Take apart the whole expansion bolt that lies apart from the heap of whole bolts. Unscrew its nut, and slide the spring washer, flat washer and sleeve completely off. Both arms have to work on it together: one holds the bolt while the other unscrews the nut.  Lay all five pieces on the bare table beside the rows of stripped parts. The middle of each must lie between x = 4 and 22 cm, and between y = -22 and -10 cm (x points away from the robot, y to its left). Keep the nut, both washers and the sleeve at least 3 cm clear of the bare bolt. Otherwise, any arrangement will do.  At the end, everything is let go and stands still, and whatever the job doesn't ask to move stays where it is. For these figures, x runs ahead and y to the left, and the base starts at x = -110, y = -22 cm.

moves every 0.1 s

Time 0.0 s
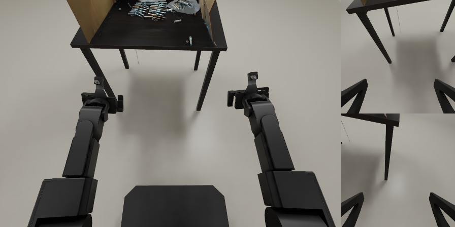C560 R575625350510552585598483499099e580603232 L433627345489555583599516503099e430603227

R499500496498500500460 L511494491502504497460
R498499492496501500460 L523488483505507494460
R497497490496501500461 L527485476506509493460
R496495493499500500482 L518492482504506495470
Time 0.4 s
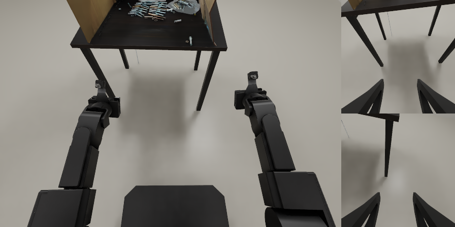C560 R575625348510556582598483499047e580603231 L440624339501551586600508494044e430603221

R496498491498500500500 L516488485505505496486
R496500489496500500500 L523485482506507493500
R495497488496500500500 L527484476506509492500
R496497492 L517492482503506496500
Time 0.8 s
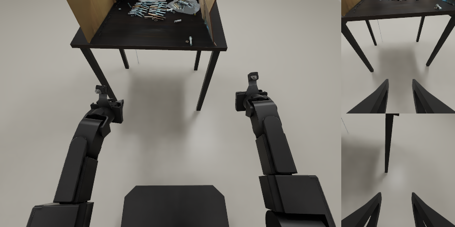C560 R575625345511560579598483500045e580603230 L448619333513545588599500485035e430603213

R496497492498501501500 L518489484504506496500
R496499489497501501500 L525485481506508494500
R494498488497501501500 L529485475506509493500
R494499491 L519492482504506495500
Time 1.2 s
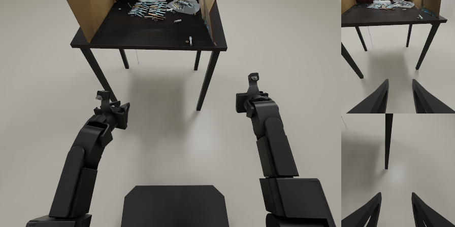C560 R574624342511564576599483500045e580603228 L457614326525537589597494476035e430602207

R493498492498500501500 L519490484504506496500
R494498489496500500500 L525486481505508494500
R493498487496500501500 L530485474506510492500
R494498492 L519491482504507495500
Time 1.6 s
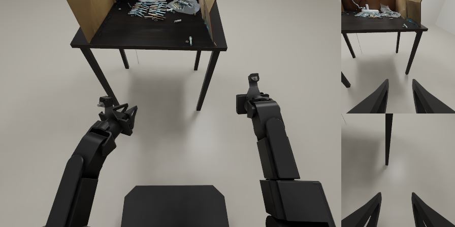C560 R574624339512568573599483500045e580603227 L466609320537528589593488465035e430601202

R494498492498500501500 L517491483503506496500
R493499489496501500500 L522486481505508494500
R492497488496501501500 L529485474506510493500
R492498491 L518492482503506496500
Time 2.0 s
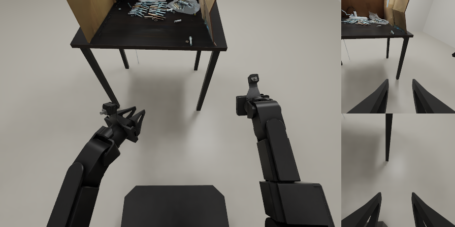C560 R573624336512571569599483500045e579603226 L474605313547520586588484455035e430600198

R493498492498500501500 L518491483503506495500
R493499489496500500500 L523486480505508493500
R492499488496500501500 L529486474506510493500
R492498491 L518492482503506496500
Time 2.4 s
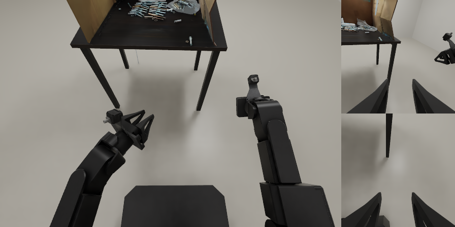C560 R572623333513575565599484500045e579603225 L483600307557510582582480446035e430599195

R492499491498500501500 L518491483503506496500
R492499489496500501500 L523486479505509493500
R492499488496500501500 L527486475505510492500
R493498492 L518492482503506496500
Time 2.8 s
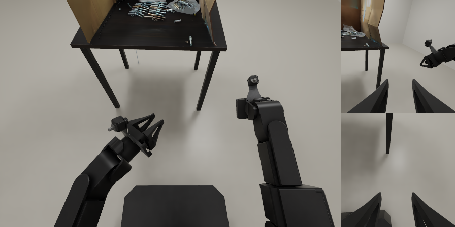C560 R571623330513578562599484500045e578604224 L491595300565500576574477437035e430598193

R492499492498500500500 L514493485502505497500
R492499492 L515491486503505496500
R493499493498500501500 L514493486503505496500
R494499493 L512494488502504496500
